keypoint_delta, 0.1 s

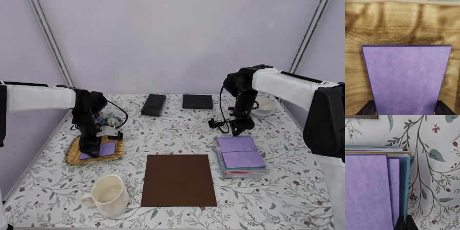R 236 498 481, -1 100 -1, -4 1 100, 0. L -306 550 454, -2 100 -1, 19 -1 -98, 64. Camera 578, -1 64 77, 100 1 0

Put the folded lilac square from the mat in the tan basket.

R500500500500500500500500500 L497500507502500483498502513
